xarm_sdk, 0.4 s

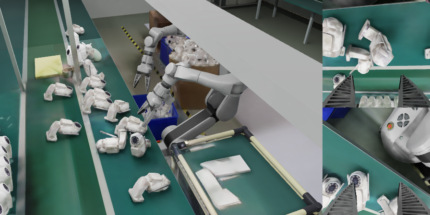R 265 -289 166, 36 30 -88, -63 78 1, 98. L 406 207 271, 55 -8 -83, 7 100 -5, 103. Base. Camera 768 1506 1268, -29 -77 -56, -94 35 0
right.set_servo_cartesian([264.8, -289.4, 166.1, 179.7, 27.9, -141.0])
right.set_gripper_position(693)
left.set_servo_cartesian([405.6, 207.3, 270.5, -176.6, 33.7, 177.8])
left.set_gripper_position(732)
base.move(0.0, 0.0, 0.0)

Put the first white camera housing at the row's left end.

right.set_servo_cartesian([264.5, -289.3, 165.9, 179.6, 27.9, -141.1])
right.set_gripper_position(696)
left.set_gripper_position(743)
base.move(20.7, 1.1, 0.0)
